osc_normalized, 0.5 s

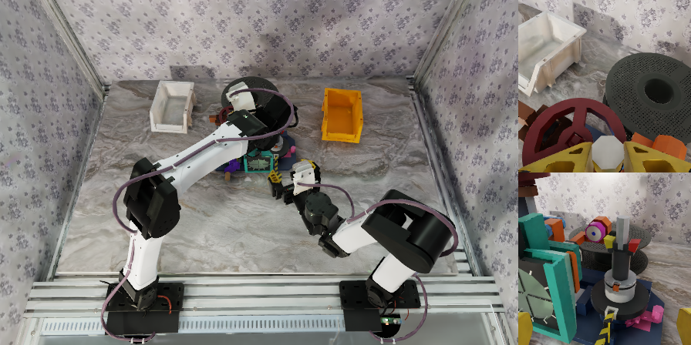R 305 -78 143, 93 35 -7, 35 -94 1, 79. L 432 55 226, 80 37 -47, 47 -88 10, 14. Camera -161 -6 947, 49 1 -87, -1 -100 -1

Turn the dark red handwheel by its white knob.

[0.000, 0.000, 0.000, 0.000, 0.000, 0.000, -0.71, 0.100, 0.040, -0.022, -0.018, 0.049, -0.039, 0.77]
